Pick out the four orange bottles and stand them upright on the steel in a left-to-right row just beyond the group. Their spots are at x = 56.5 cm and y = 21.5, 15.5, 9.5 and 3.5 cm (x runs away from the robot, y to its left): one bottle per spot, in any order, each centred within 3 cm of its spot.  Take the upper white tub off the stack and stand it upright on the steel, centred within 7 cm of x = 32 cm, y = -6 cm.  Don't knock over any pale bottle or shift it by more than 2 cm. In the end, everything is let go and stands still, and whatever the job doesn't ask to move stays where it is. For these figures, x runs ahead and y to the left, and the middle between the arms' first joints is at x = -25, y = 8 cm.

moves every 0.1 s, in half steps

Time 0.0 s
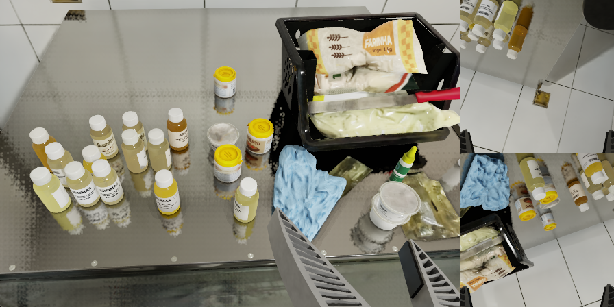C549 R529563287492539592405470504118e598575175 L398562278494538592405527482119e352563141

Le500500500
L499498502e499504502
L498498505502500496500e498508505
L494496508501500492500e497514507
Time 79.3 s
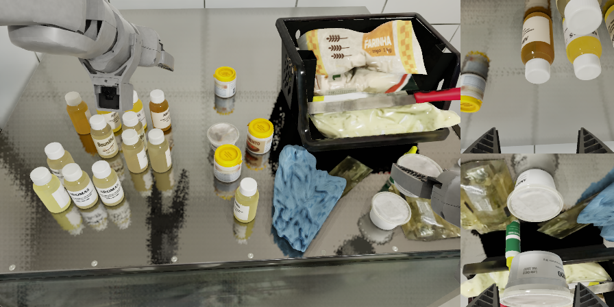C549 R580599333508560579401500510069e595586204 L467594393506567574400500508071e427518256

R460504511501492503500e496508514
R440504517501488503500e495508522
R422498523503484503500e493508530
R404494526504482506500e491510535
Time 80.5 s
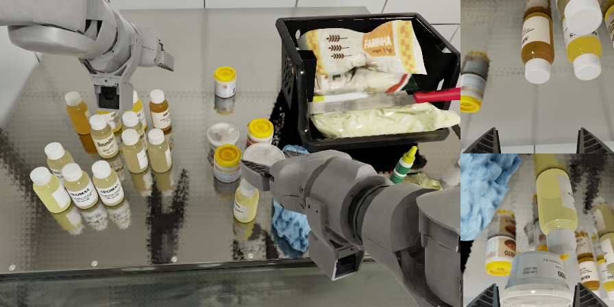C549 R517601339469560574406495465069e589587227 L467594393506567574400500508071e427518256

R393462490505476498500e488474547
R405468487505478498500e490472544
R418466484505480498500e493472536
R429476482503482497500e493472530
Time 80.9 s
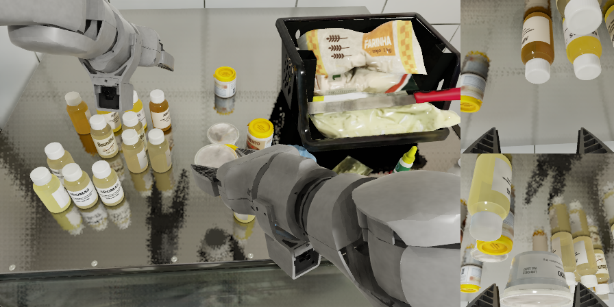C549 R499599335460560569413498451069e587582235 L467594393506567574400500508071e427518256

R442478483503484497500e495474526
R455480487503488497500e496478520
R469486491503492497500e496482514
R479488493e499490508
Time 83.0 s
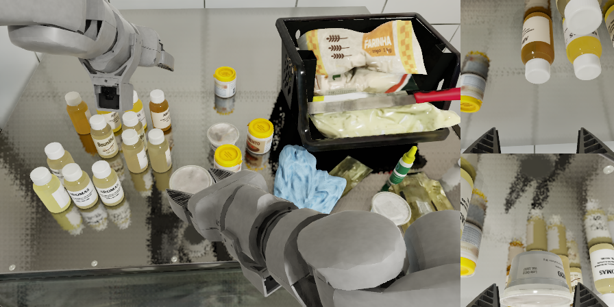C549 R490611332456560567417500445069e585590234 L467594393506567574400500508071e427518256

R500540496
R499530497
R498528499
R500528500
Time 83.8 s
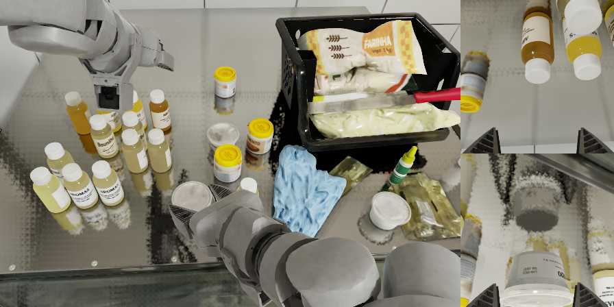C549 R490623332456560567417501444069e584597229 L467594393506567574400500508071e427518256

R500532496
R501524498
R500520500
R500514500500498500518
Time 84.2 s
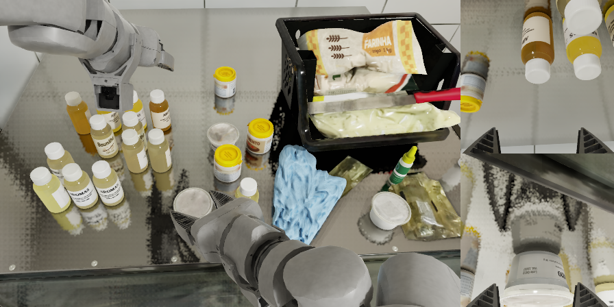C549 R490627332455560567417500444071e583599227 L467594393506567574400500508071e427518256

R499506497500500500518
R503504499498500499512
hold
hold
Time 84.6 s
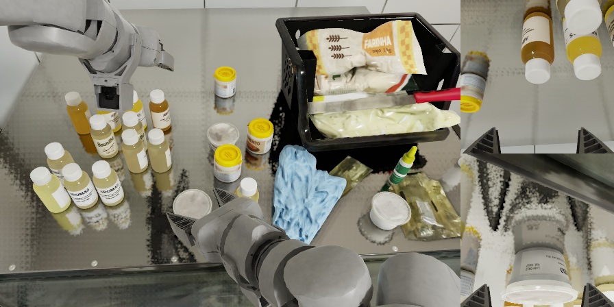C549 R490627333456560567417501444085e583599227 L467594393506567574400500508071e427518256

R499504497
R499504497
R501490498
R500476500
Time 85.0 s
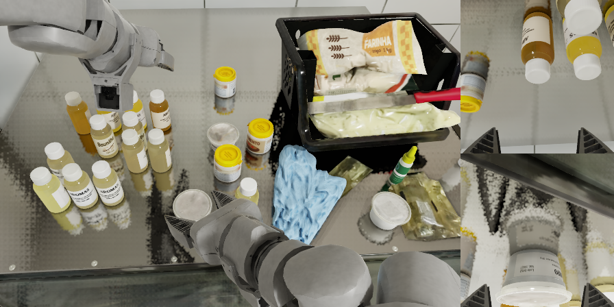C549 R489626331455561565418500443085e583598227 L467594393506567574400500508071e427518256

R503468503
R504466506
R504466506
R505464504
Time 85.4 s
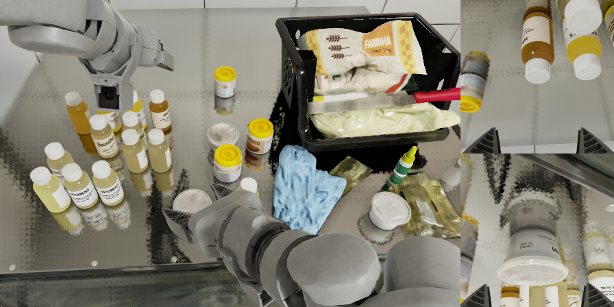C549 R489621331455561565418499443085e583596230 L467594393506567574400500508071e427518256

R506466501
R509466500
R509466500
R508470501
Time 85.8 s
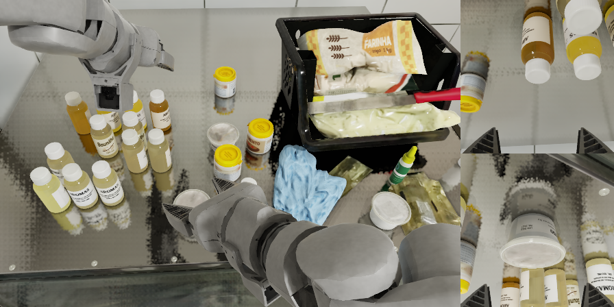C549 R490615330455561565418499443085e584593232 L467594393506567574400500508072e427518256

R508470501
R507466499
R509464500
R508464501
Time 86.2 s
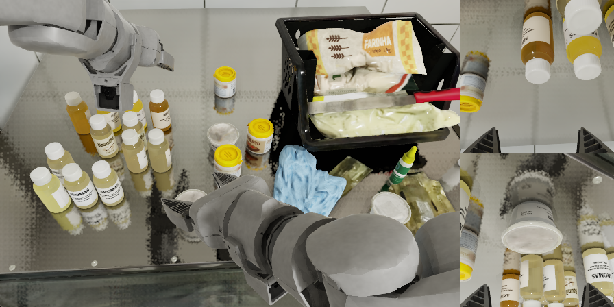C549 R490609329455561565418499443085e585590233 L467594393506567574400500508072e427518256

R508470501
R507482503
R505492502
R503496503
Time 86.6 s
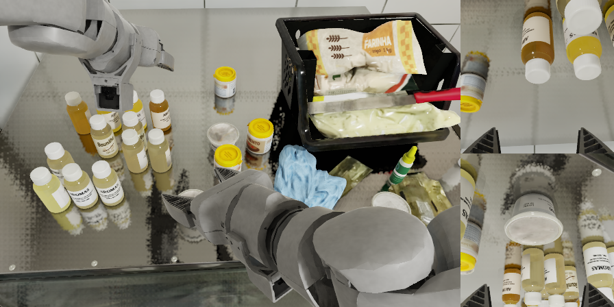C549 R491607329455561566418500443085e585588234 L467594393506567574400500508072e427518256

R503496503
R503496503
R504498502
hold
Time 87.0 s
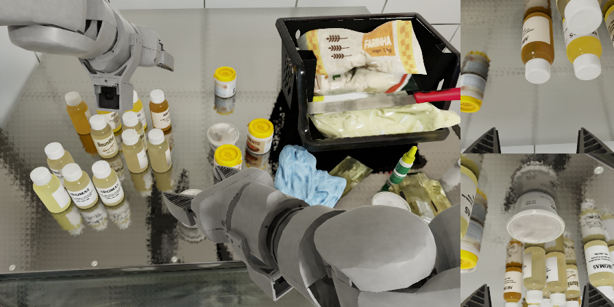C549 R491606329455560566417500444085e585588234 L467594393506567574400500508072e427518256

hold
hold
hold
hold
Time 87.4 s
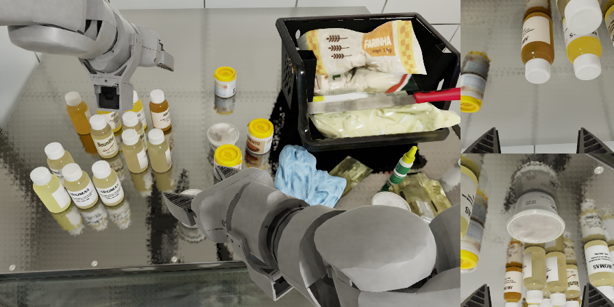C549 R491606330455560566417500444085e585587234 L467594393506567574400500508072e427518256

hold
hold
hold
hold
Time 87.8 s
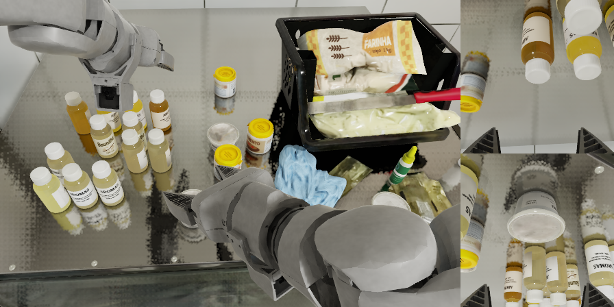C549 R491606330455560566417500444085e585587234 L467594393506567574400500508072e427518256

hold
hold
hold
hold
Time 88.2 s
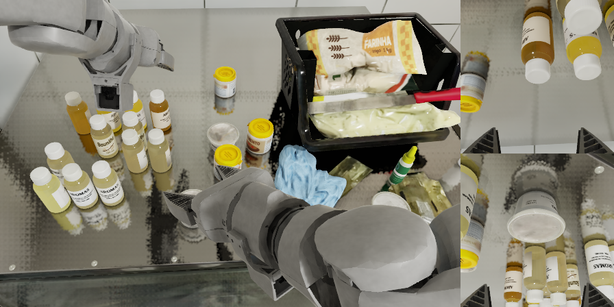C549 R491606330455560566417500444085e585587234 L467594393506567574400500508072e427518256

done
